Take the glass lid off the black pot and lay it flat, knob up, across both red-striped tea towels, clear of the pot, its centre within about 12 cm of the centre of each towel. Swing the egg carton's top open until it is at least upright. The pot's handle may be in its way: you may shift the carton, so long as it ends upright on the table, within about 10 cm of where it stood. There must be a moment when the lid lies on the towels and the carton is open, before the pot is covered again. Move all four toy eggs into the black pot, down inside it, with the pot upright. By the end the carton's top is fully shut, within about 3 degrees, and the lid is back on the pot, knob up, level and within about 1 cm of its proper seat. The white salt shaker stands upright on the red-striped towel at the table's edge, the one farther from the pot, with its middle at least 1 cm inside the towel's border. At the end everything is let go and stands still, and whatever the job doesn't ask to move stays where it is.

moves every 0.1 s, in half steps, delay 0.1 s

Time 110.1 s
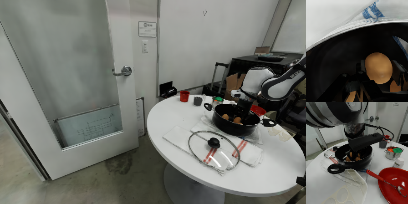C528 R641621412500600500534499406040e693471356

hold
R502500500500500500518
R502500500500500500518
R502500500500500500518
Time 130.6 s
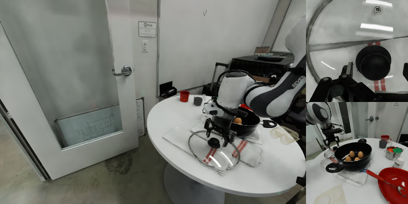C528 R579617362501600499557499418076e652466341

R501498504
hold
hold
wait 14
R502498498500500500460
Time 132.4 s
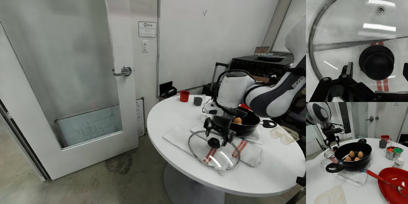C528 R579617363500600500557500418076e652466341

R502500498500500500460
R502500498500500500460
R502500498500500498460
R502500498500500500460
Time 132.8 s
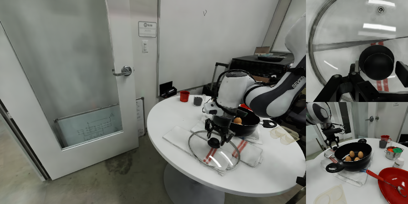C528 R579617363500600500557500418052e652466341

R502500498500500500460
R502500498500500500460
R502500498500500500460
R502500498500500500460
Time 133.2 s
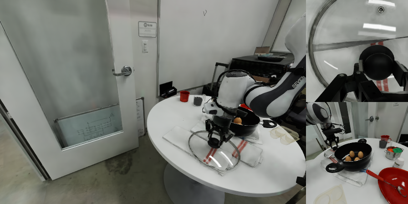C528 R579617363500600500557500418046e652466341

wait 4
R500470500
R500442500
R498414502
R499390504
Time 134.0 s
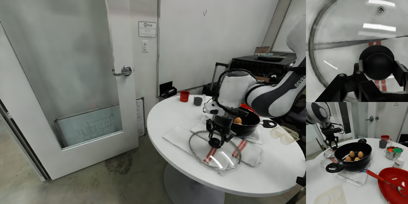C528 R579615362500600500557500418046e653464340

R503378506498500500490
R507376505
R511380504496498499490
R513382506494498499490
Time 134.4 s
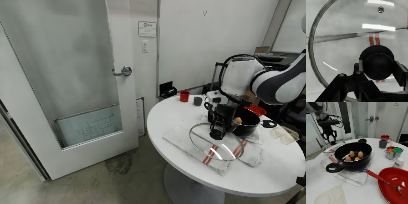C528 R578600362498600501556502417046e659455337

R523390516494496501490
R533396527494496503490
R550420542494496503490
R562438555494496503490
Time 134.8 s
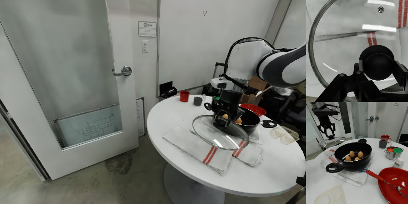C528 R580587365497600499555501417046e666447333

R567460560494496501490
R567472564494496503490
R563476562494496503490
R559476563495496505490
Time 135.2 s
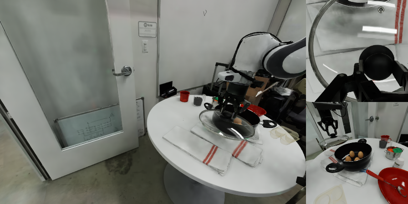C528 R592583374497600498555500417046e673444332

R555476564495494505490
R554474566495494505490
R554474566495496507490
R554474566495496507490
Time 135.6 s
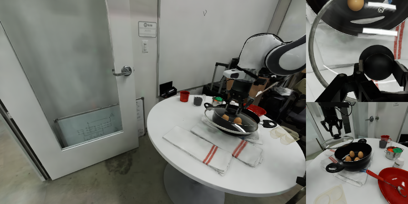C528 R603583383496600497555500417046e679444334

R554474568495496507490
R552476568495496507490
R550476571495496507490e532502507
R549476573495496507490e530506509
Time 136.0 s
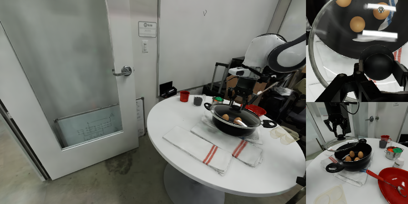C528 R614583392494600497555500417046e685444335

R528476556495494505490
R525486555495494505490
R520492549495494505490
R516498546495496505490
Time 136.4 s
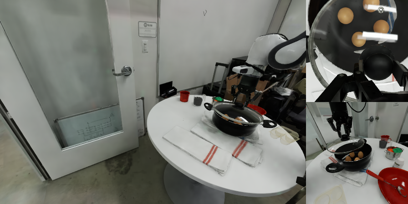C528 R622583399494600497556500417046e688444336

R513506542495496507490
R508510537495496507490
R502512534495496507490
R495506533495496507490
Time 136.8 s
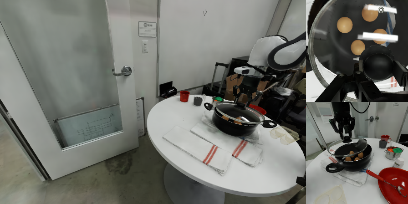C528 R627585401494600496556500417046e690445337

R491504532497496507490
R491504532497496507490
R493506532499496506490
R495508533499496506490
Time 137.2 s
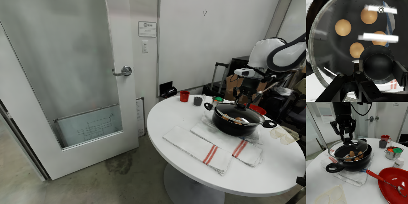C528 R628587402494600494555499417046e690446338

R496510535499496506490
R492506536501494506490
R488502535501494506490
R483498533501494506490
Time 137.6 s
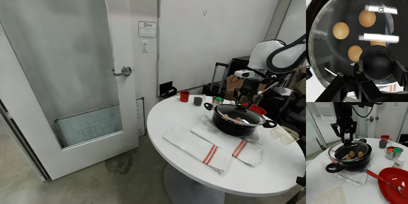C528 R630589402494600493555498417046e691448339

R483496531501494506490
R485496531501494506490
R485496531501494506490
R486496527501496506490
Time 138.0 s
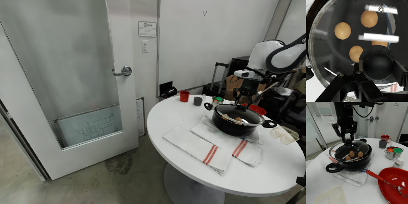C528 R629589403493600494556499417046e691448340

R488498516
R493498505
R496498499
R499496494
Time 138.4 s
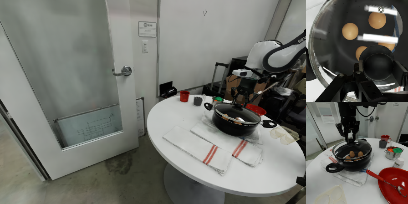C528 R628589407492599495557500418046e691450342

R501496494
R501496494
R503496495
R503498493
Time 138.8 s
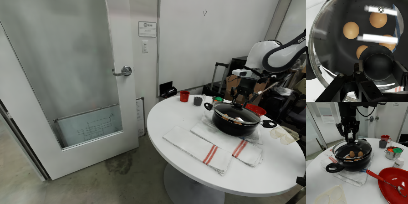C528 R627589407491599494557501418046e691450342

R508498501
R513498506
R518500511
R518500513
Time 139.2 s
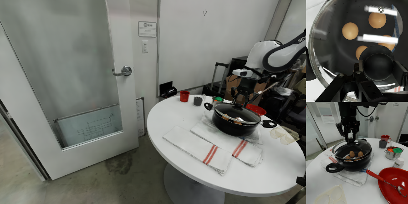C528 R628589407491599494557500418046e692450342

R514504512
R508506509
R503512506
R501518506
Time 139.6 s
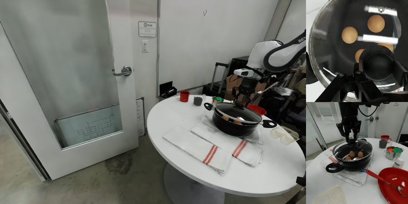C528 R630589408491599494557500418046e693450342

R501520506
R499522506
R499524506
R499526504
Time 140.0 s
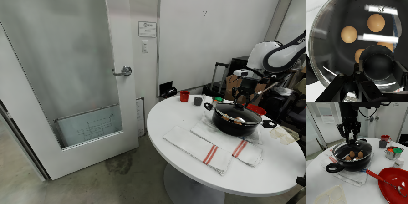C528 R630590407491599493557500418046e693451342

R497526505
R497524505
R499524504
R499522504
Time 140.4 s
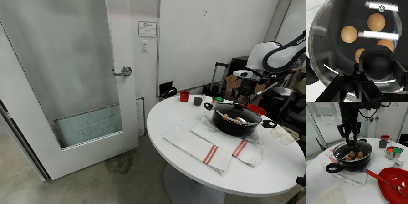C528 R630590407490599493557500418046e693451343

R499520506
R501518504
R501514506
R503508506
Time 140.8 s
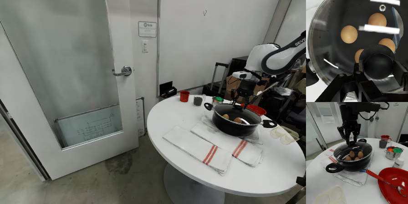C528 R629592407491599493558500418046e692452344

R503504504
R505504503
R505504503502502500526
R505504503502502500526
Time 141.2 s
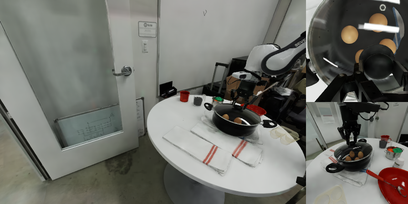C528 R629593407491599493558500419046e692452344

R505504503502502500526
R500502502500502500520
R493500497498502500513
R491496497
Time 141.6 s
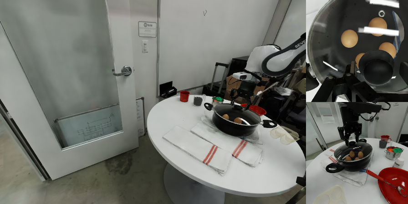C528 R631594408492599494557500418069e692453344

R493496497
R495496497
R497496496
R497496496
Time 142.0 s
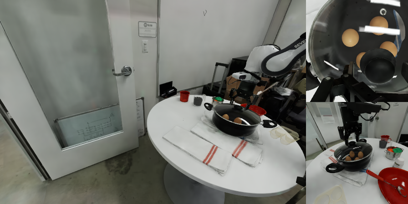C528 R630593408491599494557500418072e692453344

R499496496
R499498496
R501498496
R501470496500508498500
R504442497500514498500
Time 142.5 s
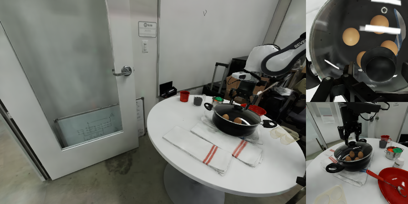C528 R629593408491599494557500418072e692452344

R512422508499522496500
R526410520499526494500
R543430539501526494500
R554454554501526494500
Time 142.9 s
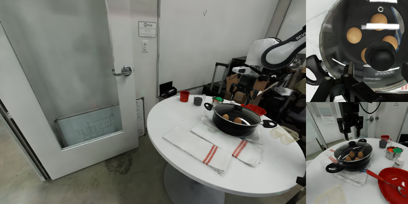C528 R629585411491600495548500412072e692449341

R557478563499526494500
R559494571499526496500
R555500576499524496500
R550506579498524498500
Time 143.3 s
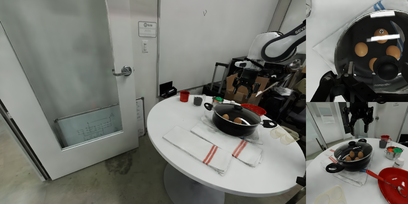C528 R637580421494600498536500407072e693448340

R548508579498524498500
R546510582498524498500
R544508584497524496500
R544508584497524496500
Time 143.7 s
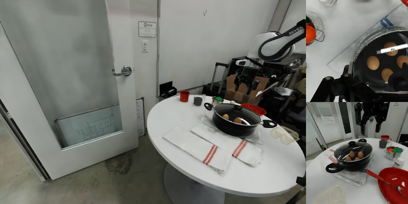C528 R645580432495600498524500403072e694452344

R543508586497524496500
R541508586499524496500
R541510586499524496500
R541510586499524496500
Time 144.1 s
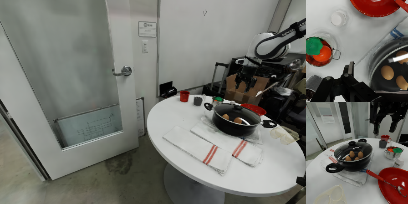C528 R653580444496600499512499401072e695458348

R540522585499526496500
R538532585499528496500
R530548572499526496500
R522556559500524498500
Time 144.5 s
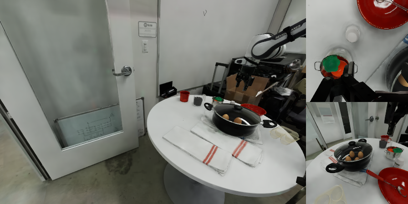C528 R660582455498600500499500400072e695465353

R516556546500520498500
R510540533500512498500
R507532527500510498500
R506526523500508498500
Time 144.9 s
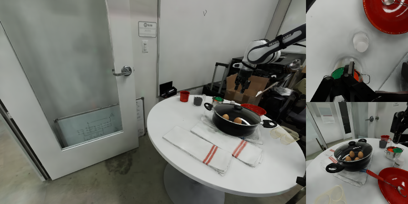C528 R662589461498600500489499401072e694474357

R507524519499508496500
R507522517499508496500
R507522515499506496500
R506520513500506498500
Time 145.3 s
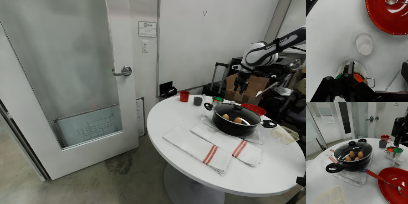C528 R663593463499600500486499401072e693477359

R508520513500506498500
R508518513500506498500
R508512511
R504508510
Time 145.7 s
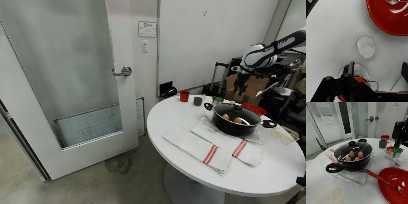C528 R663596464499600499483499401072e693480360

R503504508
R503502508
R503500506
R505500505
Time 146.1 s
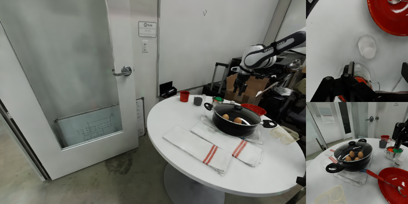C528 R663596464499600500482499402072e693481360

R503500504
hold
hold
hold
